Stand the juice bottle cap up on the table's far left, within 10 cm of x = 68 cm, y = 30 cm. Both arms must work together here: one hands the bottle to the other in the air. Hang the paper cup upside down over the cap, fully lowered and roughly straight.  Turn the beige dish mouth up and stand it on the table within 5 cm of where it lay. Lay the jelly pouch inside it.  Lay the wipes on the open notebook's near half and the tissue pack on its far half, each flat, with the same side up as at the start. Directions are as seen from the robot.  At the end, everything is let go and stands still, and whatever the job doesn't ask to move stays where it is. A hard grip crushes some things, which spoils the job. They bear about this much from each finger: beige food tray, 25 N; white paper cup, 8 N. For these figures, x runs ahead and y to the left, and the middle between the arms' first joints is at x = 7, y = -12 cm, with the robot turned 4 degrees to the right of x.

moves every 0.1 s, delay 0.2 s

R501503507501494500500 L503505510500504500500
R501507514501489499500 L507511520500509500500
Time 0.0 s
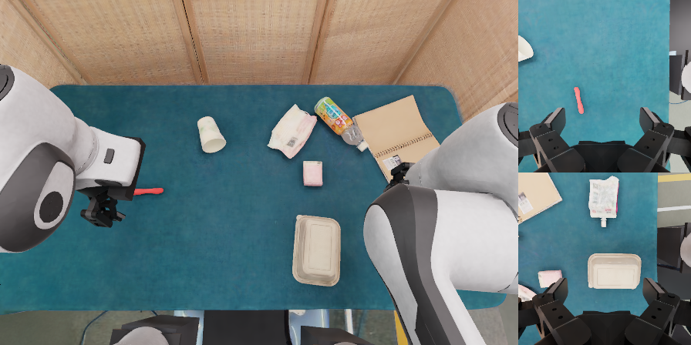C569 R564647285502600499491499400085e553561167 L438645294501600501491501400085e429561176

R503515528502477499500 L514523542500518500500
R504522540502468498500 L521534559499525500500
R506527549502461498500 L526543573498530501500
R506530554502458498500 L527548582497533501500
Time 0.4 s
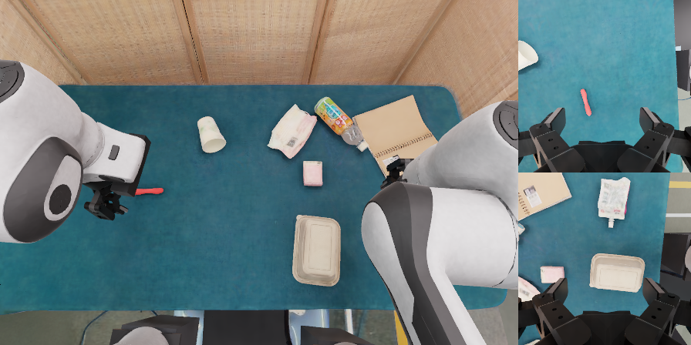C569 R564648288502600502503502400085e554560170 L439647300501600503482503402085e429559182

R507532557502456497500 L527551586497535502500
R507532558502456497500 L526551589497535502500
R507532558502455497500 L526550589498535502500
R508531559502455496500 L526549589498535502500
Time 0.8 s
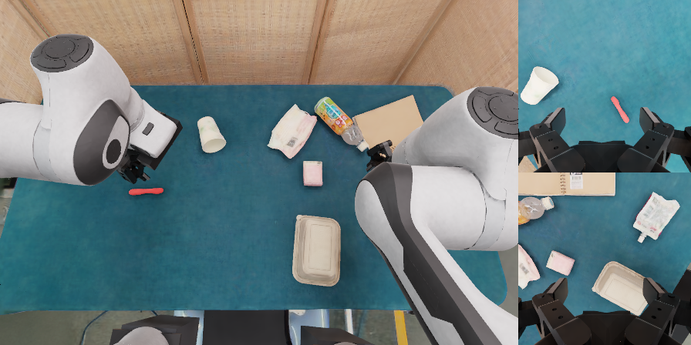C569 R565656303502600508543506410085e558555185 L447659320502600502452503413085e430553208

R508531559503455496500 L527548589499535502500
R507531559503455496500 L527548588499535501500
R506531559503455497500 L525544580499532501500
R505531559503455498500 L524540573499528500500
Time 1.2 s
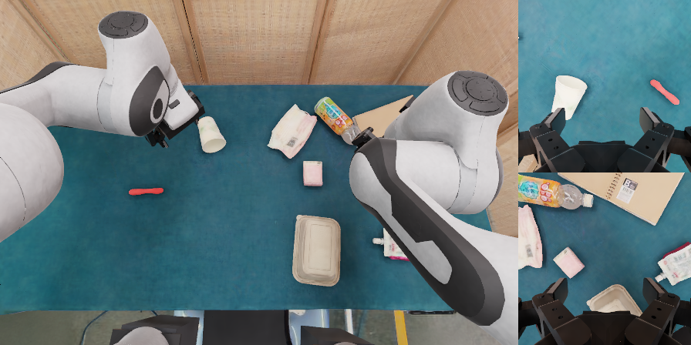C569 R566664318501599512579507439085e560553203 L454672344501600501425501434085e436557237

R506532560503456498500 L519531558500522500500
R507532561504456497500 L515523545500517500500
R507533561504455497500 L509514528499510500500
R507533561504455497500 L504506516499506500500
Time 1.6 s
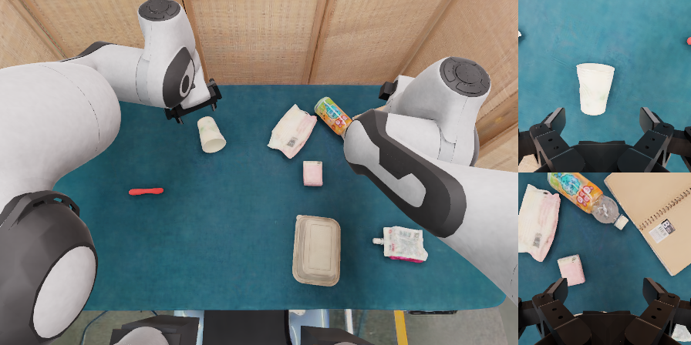C569 R568672333496599515598507480085e559555221 L460683362500600500410501457085e440567256

R507533561504456497500 L501502507499503500500
R508532561504457497500
R507530556504461497500
R505527550503465498500
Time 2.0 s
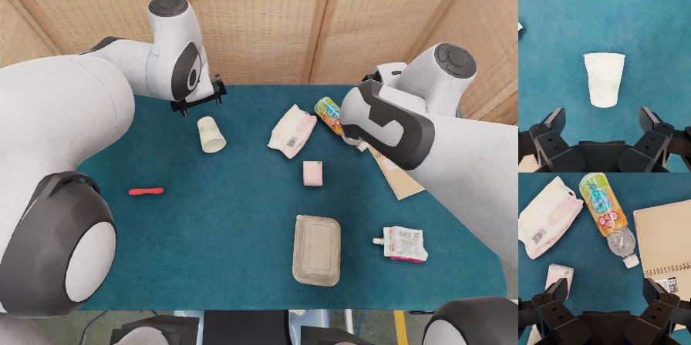C569 R569680349492598517597504525085e557561238 L462686368501600501408501462085e441571262

R503522539502473499500 L499501498
R501517530501479500500
R499511518500487501500
R498506510499492502500
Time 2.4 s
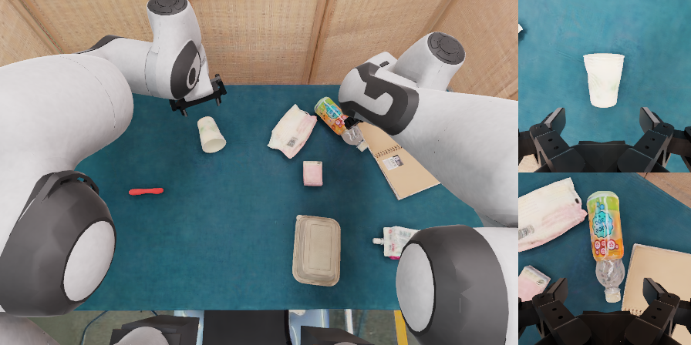C569 R571687362490598518584499555085e558568250 L462685368501600500407501463085e441571262

R497503504499496502500
R497501502498497502500
R497501500498498502500
R497502500498498502500
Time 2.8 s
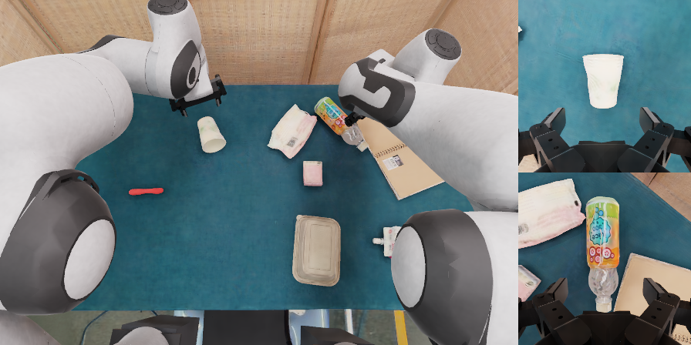C569 R571688365489598518579498561085e558570254 L462686368501600500407501463085e441571262

R499502500
R500503500
R500502500
hold
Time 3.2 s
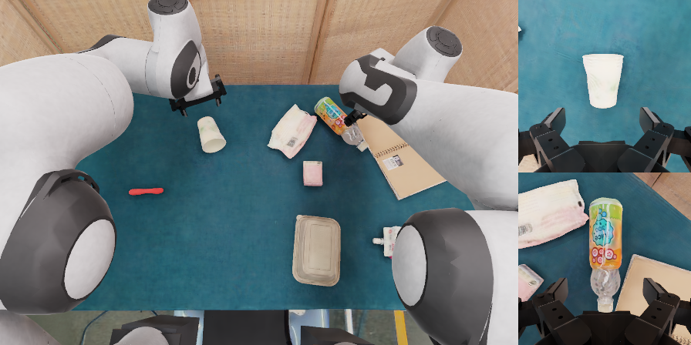C569 R571688365488598516578500562085e559571254 L462686368501600500407501463085e441571262

hold
hold
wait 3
R495504506498501499500 L501508497500500501489
R490509513496501497500 L503517493500500501489
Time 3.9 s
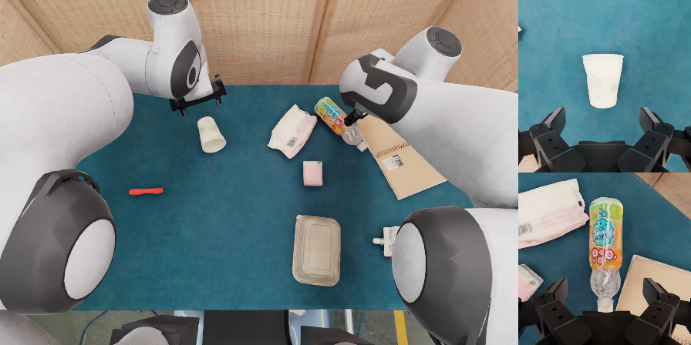C569 R571689366487598516578500563085e559571255 L462686368501600500407501463085e441572262

R478520531492501493500 L505536487500500501492
R468532546487502489500 L508553482
R469544549487502488500 L508561485
R476554547490502488500 L506562489
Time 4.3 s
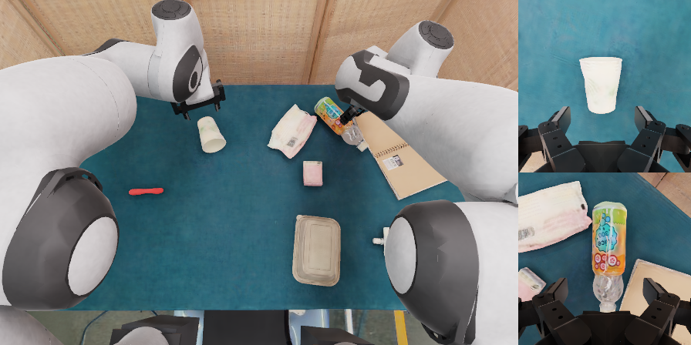C569 R567690368488599511577503563085e557575258 L462690366500600498407499464074e441573263

R491559534494502490500 L504556495
R503558522497502492500 L503551499503499500500
R510545513498502493500 L502533501503487500500
R511531510500502494500 L502518502504476500500
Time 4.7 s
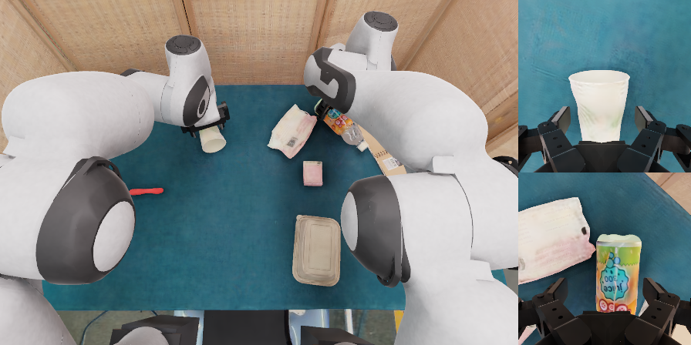C569 R556704378494600501577504563085e553589271 L463708362500600497407498464074e443578268

R509515510501502495500 L503506504504467500500
R507504510502502495500 L503499505504463500500
R507499509503502495500 L504498504504462500500
R506498507502502496500 L504498504504461499500
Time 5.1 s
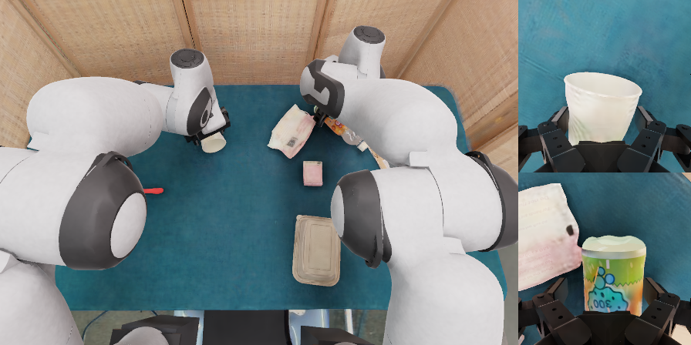C569 R557715379496600498577505563085e552597275 L463715361499600497417497445074e444581271

R506499505502502496500 L503498503503460499500
R506500504502502496500 L503499503503460499500
R505501504502502496500 L502499503503460500500
R504501503501501497500 L502499503503460500500
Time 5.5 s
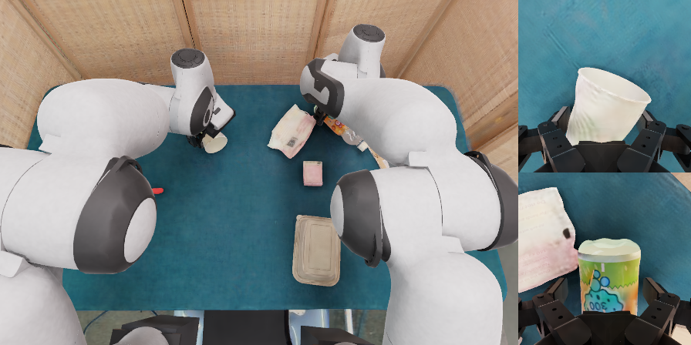C569 R558714380497600499578503563085e552597276 L463715362499600497443497418074e447581271

R501502502 L503500502503460500500
L503500502503460499500
L502501502503460499500
L501501501502459500500
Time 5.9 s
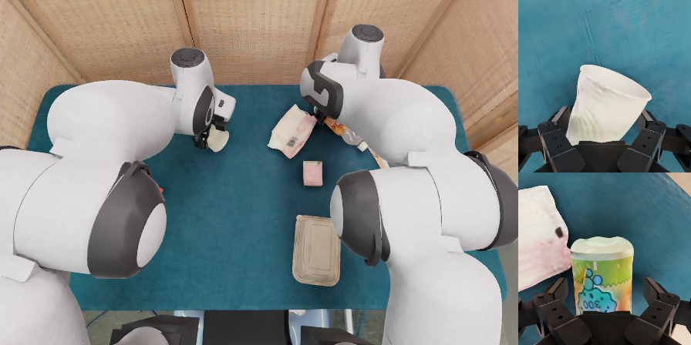C569 R559715381499600500579501562085e552597276 L463714362499600498479498402074e450581270

L501502501502459500500
L501502501502459500500
L502501501502460500500
L501501501502461500500
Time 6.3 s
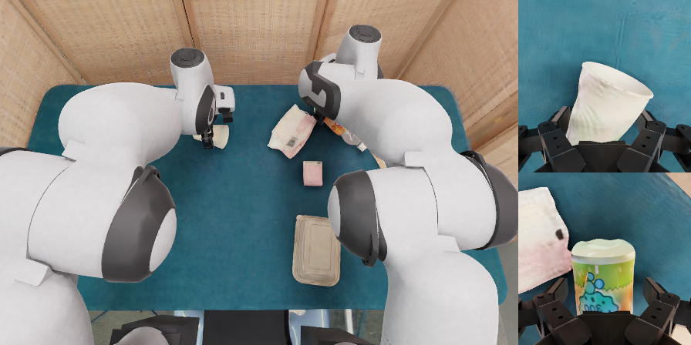C569 R558715381500600500579500562085e551598276 L463714362499600498518499402074e453581269

L501500501502465500500
L501500501502469499500
L501500500501476499500
L501501500501481499500
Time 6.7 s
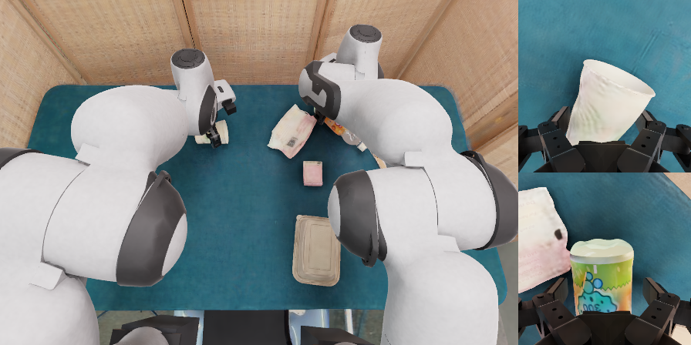C569 R559715381500600500579500562085e551598276 L463714362499600499552500414074e455582269

L500501500501488500500
L501500500501492500500
L501500500501495500500
L501500500501496499500
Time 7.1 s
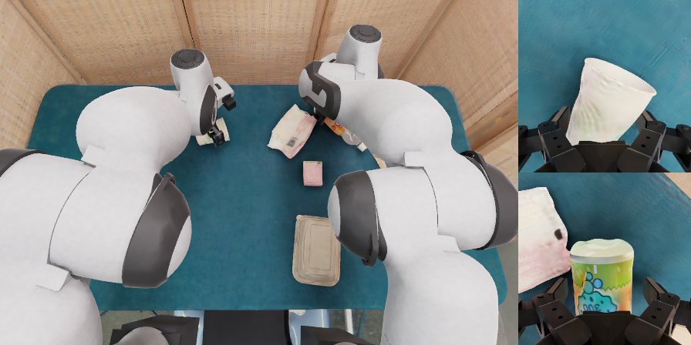C569 R559715381500600500579500562085e551598276 L463714362499600499565500424074e456582268

L501500500501497499500
L501500500501497499500
hold
hold
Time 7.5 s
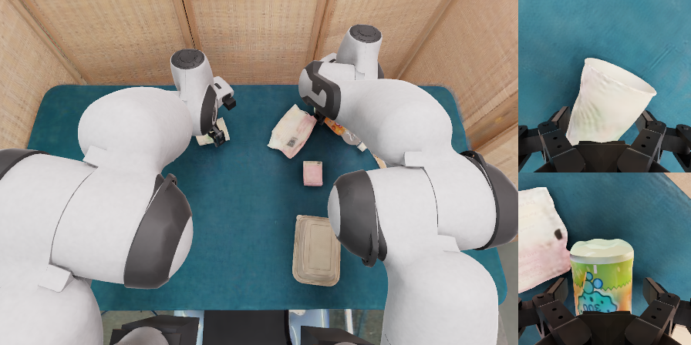C569 R559715381500600500579500562085e551598276 L463714362499600499567500425074e457582268

hold
hold
hold
hold
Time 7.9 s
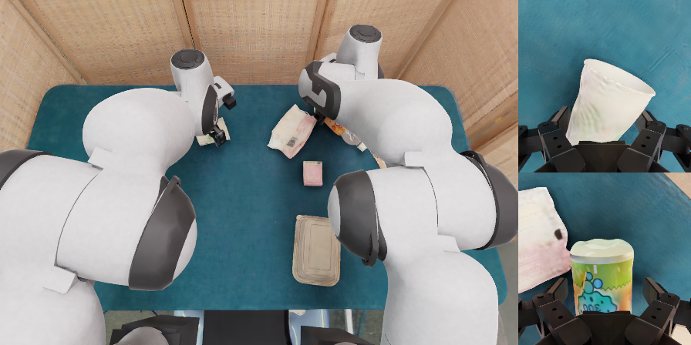C569 R559715381500600500579500562085e551598276 L463714362500600500568500426074e458582268

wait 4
R500500499500500500460 L500499501501500500511
R500500499500500500460 L500499500500500500511
R500500499500500500460 L500499500500500500508
R500500499500500500460
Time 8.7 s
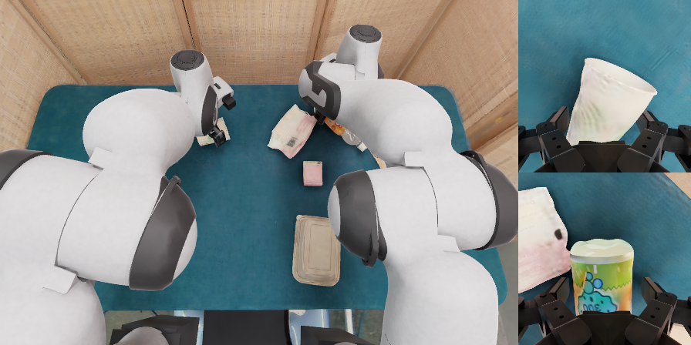C569 R559715381500600500579500562077e551598276 L463714362499600500568500427081e458582268

R500500499500500500460
R500500499500500500460
R500500499500500500460
R500500499500500500460
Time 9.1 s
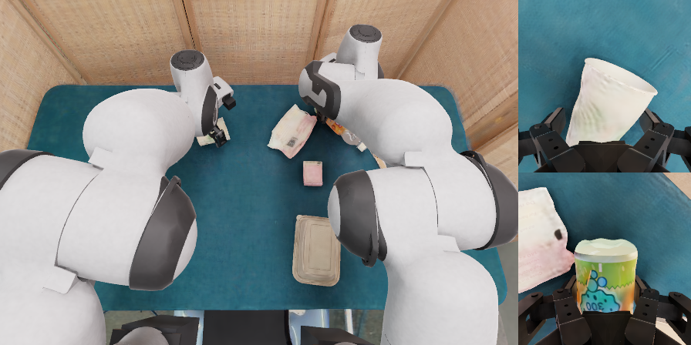C569 R559715381500600500579500562057e551598276 L463714362499600500568500427085e458582268

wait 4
R499492497499502503490 L500490500
R498483496499505506490 L500480500
R493462491496510513490 L501456498499499499500
R488442488495516520490 L502436495498498498500
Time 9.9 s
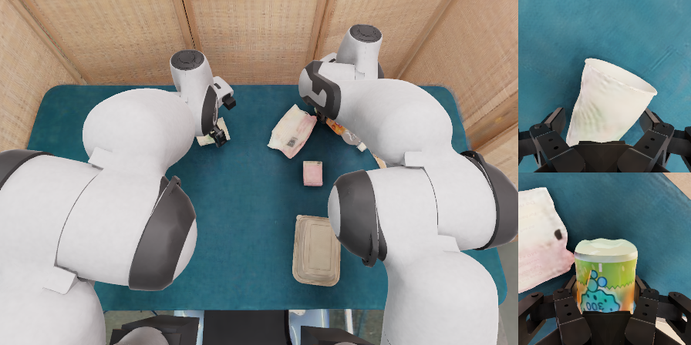C569 R559715381500600500579500561057e552597276 L463714363500600500568500427085e457581267

R473429481493521526490 L512427484493491490500
R461424477492524530490 L522425474489484482500
R444437469492524530490 L530436467485478475500
R432453463491523529490 L534448463483475470500
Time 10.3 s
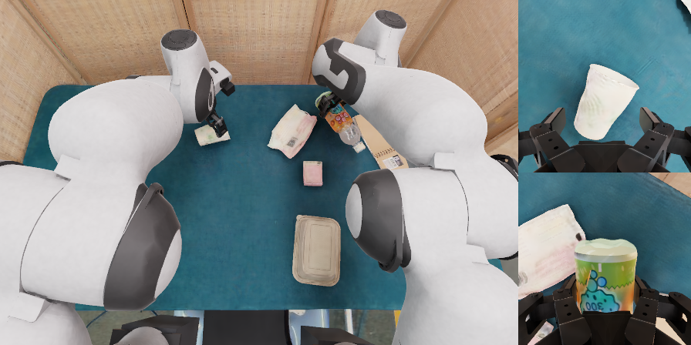C569 R555702379481598496585519548057e556592273 L466698363505600499571496430085e454575262

R425468458491523528490 L536458462482473468500
R422477455490522527490 L537463462482473468500
R426479456491522526490 L537463463482473469500
R431479459492522524490 L538461464483474469500
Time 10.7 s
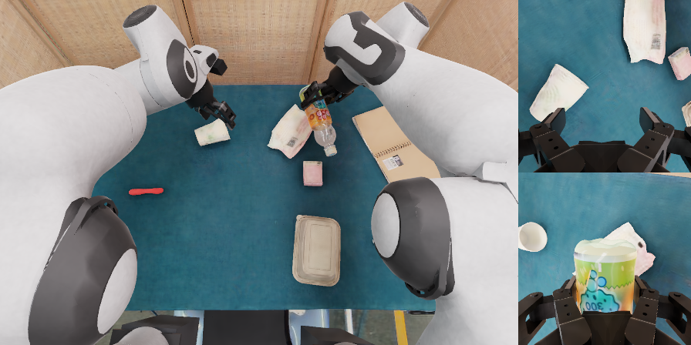C569 R536688371451587496584548526057e559582266 L476682355536593491580464452085e447568255

R443480464494521521490 L534462467485477472500
R453481468495519517490 L530464470486479475500
R468484475496515512490 L522470475489485481500
R479486481497512508490 L516476480491489485500
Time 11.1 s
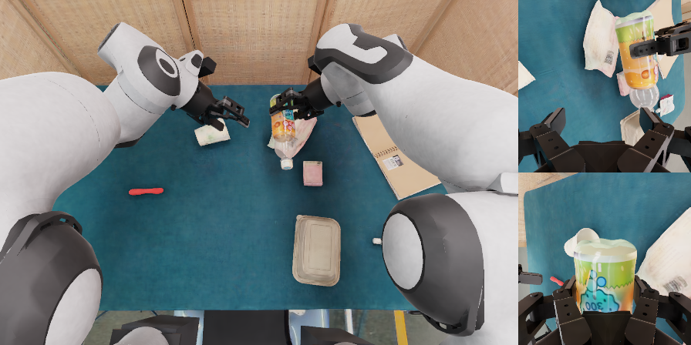C569 R513684361430571499571570506057e559576260 L487673347564576492574436481085e443564250

R491489489499508504490 L509483487494493490500
R498492494500506502490 L505487491496496494500
R502493498501505501490 L503490495498499496500
R503494500501504500490 L502492496498500497500
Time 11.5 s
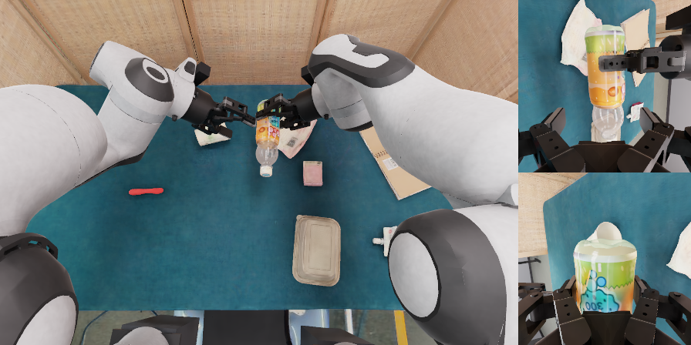C569 R505681355424564503564577497057e558573257 L492669342574567495567426494085e440561245

R503494500501503500490 L502492497498500497500
R502494500501503500490 L502493497498500497500
R501495500 L501494498
R501496499 L501495499
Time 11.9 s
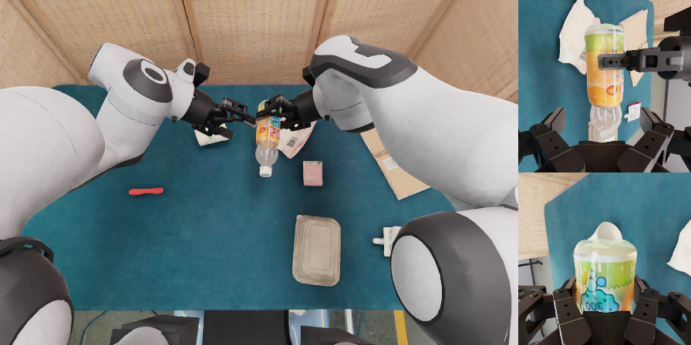C569 R506681355423564504564577495057e558572256 L492668341575566495566425495085e440561245

R500498499 L501497499
hold
hold
hold
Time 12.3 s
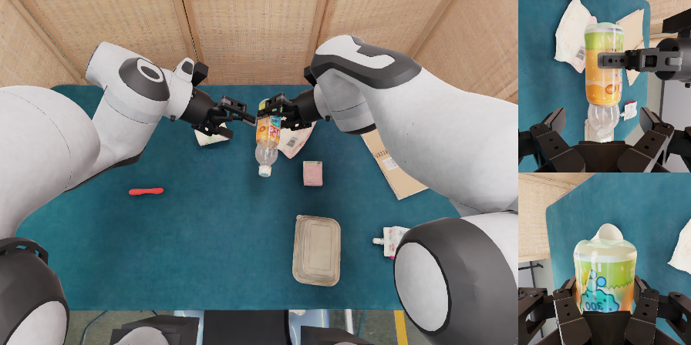C569 R506680355423564506564577495057e558571254 L492666341576564495564424496085e439560244

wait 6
L506506500
L513512499
L524522498
L533531499
L537538500
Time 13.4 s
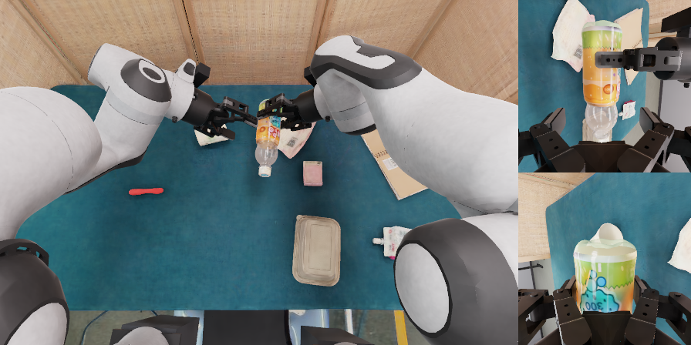C569 R506680355423564506564577495057e558571254 L494667340577563494563423497085e440561245

L538541501503501502500
L530535503503501503500
L522528506503500503500
L512518510504500502500
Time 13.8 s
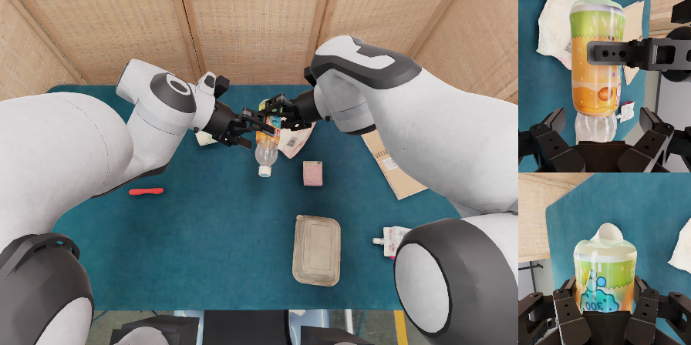C569 R506680355423564506564577495057e558571254 L505674337578562493563422498085e443563248

L506511512504500502500
L502508512504500502500
L501507512504500502500
L501507511504500502500
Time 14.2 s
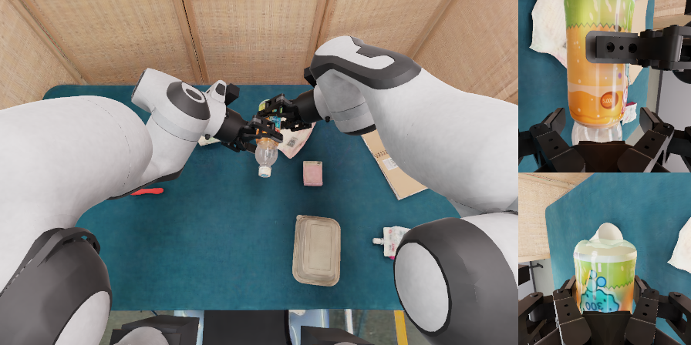C569 R506680355423564506564577495057e558571254 L509678336578563492563422498085e446564250

L502507511504500502500
L502507509503500502500
L503506506
L502504503
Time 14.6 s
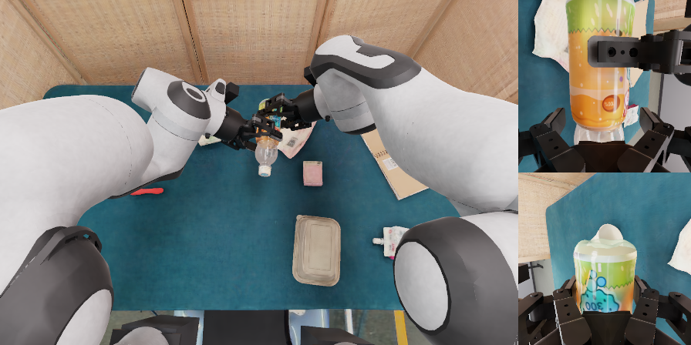C569 R506680355423564506564577495057e558571255 L509679338577564494564423497085e446564250

L501502501
hold
L499498500
L498498500
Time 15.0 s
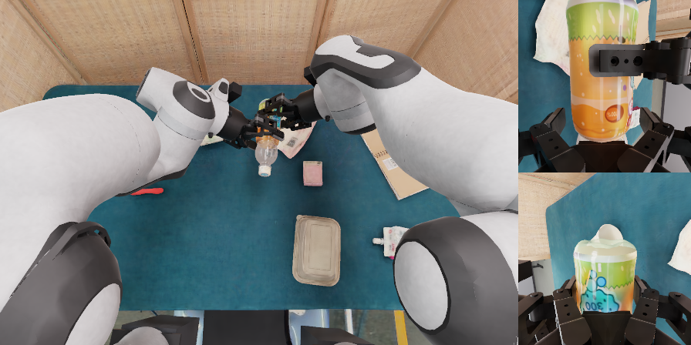C569 R506680355423564506564577495057e558571255 L510681339576565495564424496085e447565252

L499498499
L499498499
L500498498
L500498498
L500498498
L500498498
L499498498500500500460
L499498499500500500460
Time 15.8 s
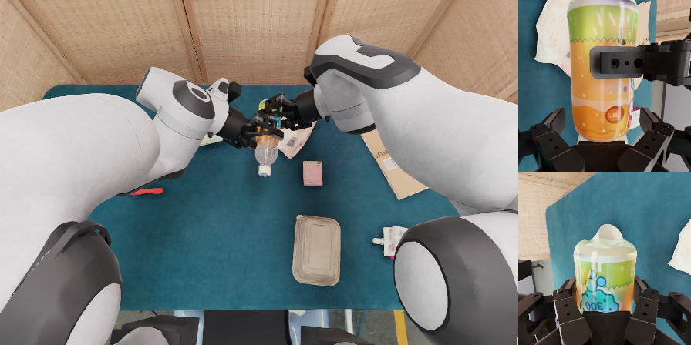C569 R506680355423564506564577495057e558571255 L509680340576565495564424496085e447565252

L499498499500500500460
L500499498500500500460
L500499498500500500460
L500499498500501500460
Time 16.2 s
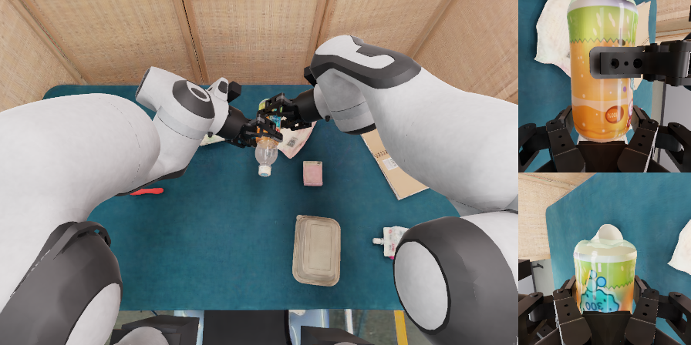C569 R506680355423564506564577495057e558571255 L509680340576565495564424496060e447565252

L500499498500501500460
L500499498500501500460
L500500498
L500499498
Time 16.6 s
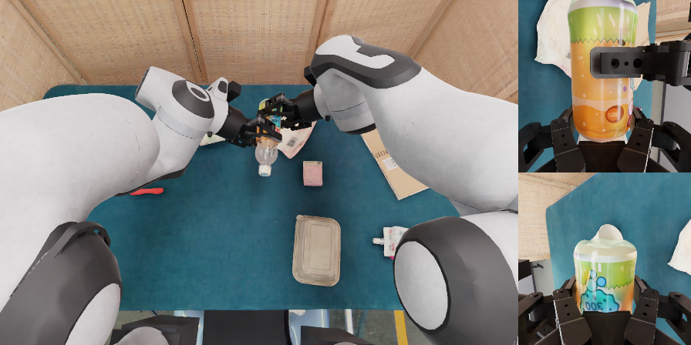C569 R506680355423564506564577495057e558571255 L509680340576565495565424495056e447565251

L500500498
L500500498
L500500498
L500500498
L500500498
L500499498
L500499498
L500499498
L500499498
L500499498
L501499498
L501500498
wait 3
R501500500500500500528
R501500500500500499528
R501500500500500499528
R502500500500500499521
R509494500500500499511 L496502505
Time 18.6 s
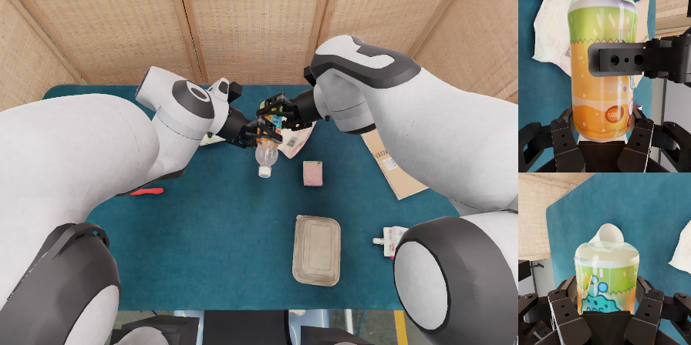C569 R506680355423564506563577495069e558571255 L510680338576564494564424494056e447565251

R517488499 L494502507499497500490
R536474496500500498500 L494502507499497500490
R553462493499500496500 L496502506
R563472483494498485500 L497504509502501502490
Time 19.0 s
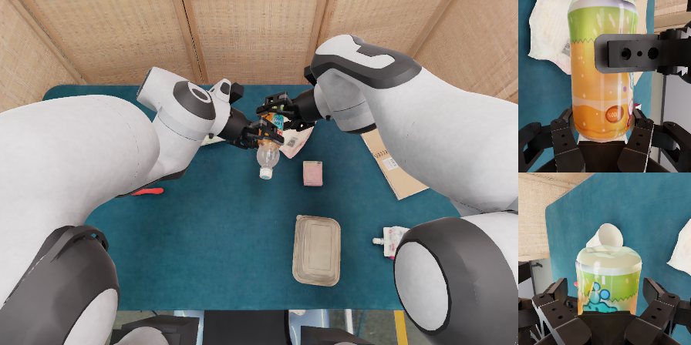C569 R507679355424564506564576496085e559571254 L510680338576564493564423494056e447565251

R565487475490497474500 L499505512506504503490
R552509469487496466500 L497508523513512507490
R537526466485495462500 L496512534520518510490
R526537466485495461500 L495516545525523513490
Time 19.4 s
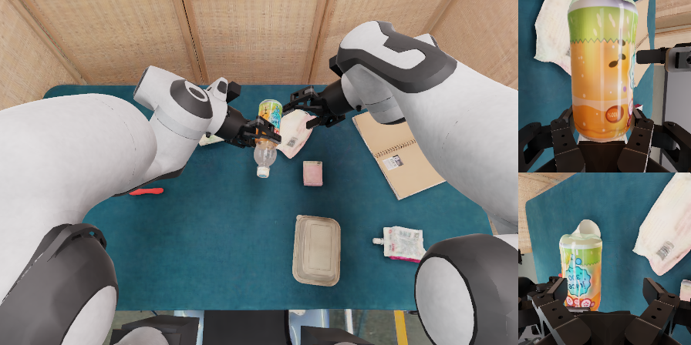C569 R526674352436577500577564495085e560567249 L508680339575565494565424491056e447565251

R524542467485495461500 L495520551528525514490
R523538473488496465500 L496522553529527515490
R523535479490497469500 L497523554530527515490
R519527486493498477500 L498523554530528515490
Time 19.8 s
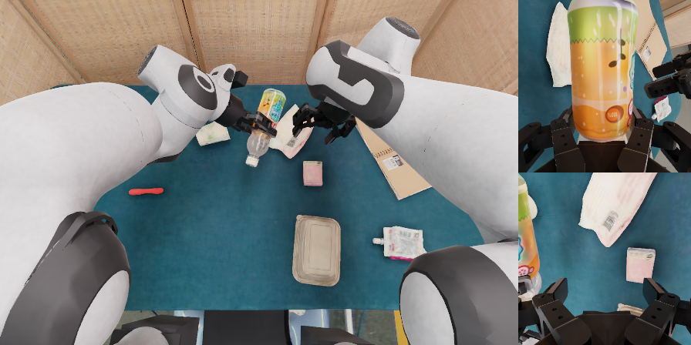C569 R535683342472594483596528495085e556566248 L505681348566575494567437461056e448567255

R516521489494499483500 L498523554530528515490
R512512494496500490500 L498522553530528515490
R509506497498501494500 L498521552529527515490
R506501499499502497500 L499519546526524514490
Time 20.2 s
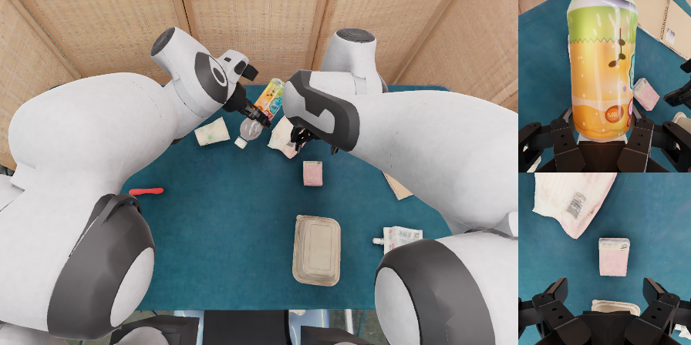C569 R539691337495597476600504498085e552568250 L502685361554584501559463429056e451572260

R504500500 L500517541523521512490
R503500500 L501514533518516509490
R502500500 L502512527514512507490
L503509520509508505490
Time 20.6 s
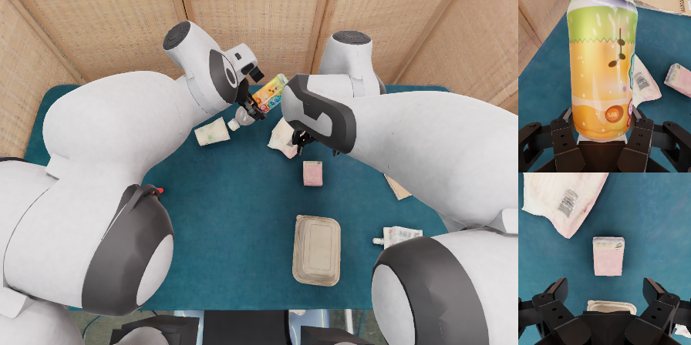C569 R541692337498597475600502497085e552568251 L500689372545589510544489411056e454576264

L505507515506505504490
L505506512505503503490
L505505510504502502490
L505506509503502502490
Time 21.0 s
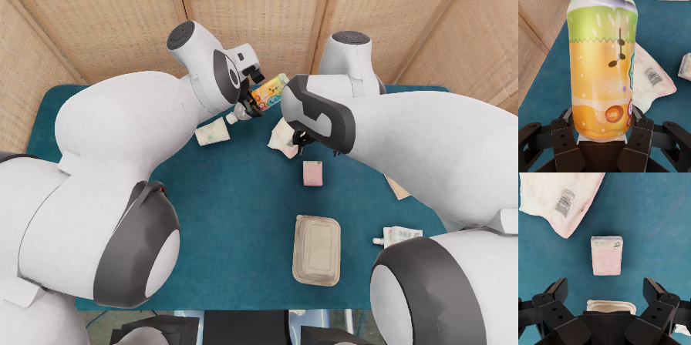C569 R541692336499597475600500496085e552568251 L499690375543589514537496407056e455578265

L505506509503501502490
L505506508503501502490
L504505506
L502503503
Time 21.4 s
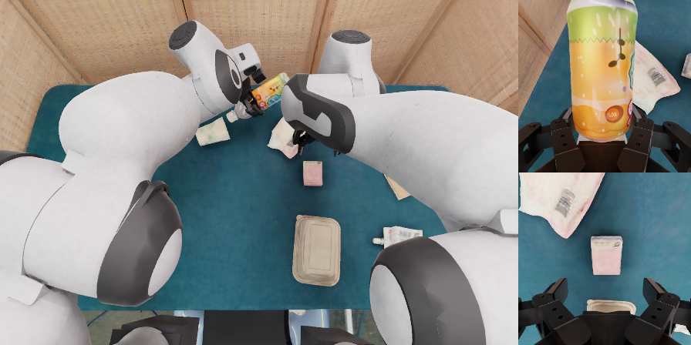C569 R541691337499597475600500496085e552568251 L500691376542590515536499407056e455579266

hold
L498498501
L498497500
L499498499
